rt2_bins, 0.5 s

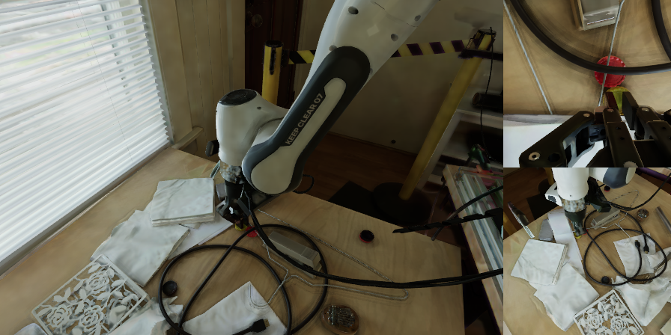R 611 20 21, -2 0 -100, 57 82 -1, 14. Camera 472 479 600, 19 -74 -64, -97 -26 1

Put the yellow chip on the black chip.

0 128 128 128 128 128 130 214
